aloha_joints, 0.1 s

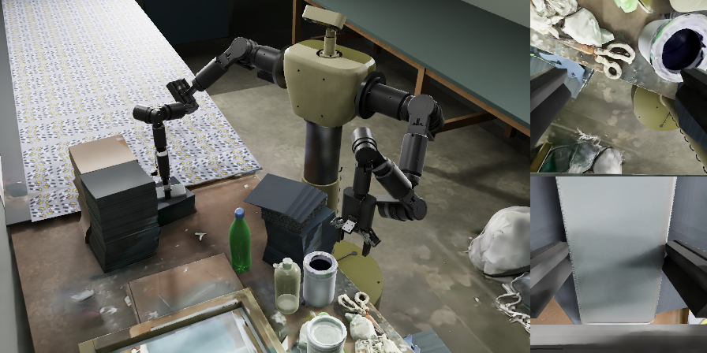R joints -56 55 71 -87 42 110 46, 438 -437 91, 0 0 -100, -54 -84 0, 70. L joints -134 -73 114 -112 -51 140 -52, 403 413 277, -2 -3 -100, 3 -100 3, 78. Camera 1502 1047 1385, -61 -55 -56, -67 74 0
[-2.338, -1.276, 1.997, -1.961, -0.891, 2.436, -0.904, 1.00, -0.983, 0.955, 1.246, -1.513, 0.736, 1.911, 0.808, 0.91]

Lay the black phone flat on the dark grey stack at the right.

[-2.338, -1.276, 1.997, -1.961, -0.891, 2.436, -0.904, 1.00, -0.983, 0.955, 1.246, -1.514, 0.736, 1.913, 0.808, 0.38]
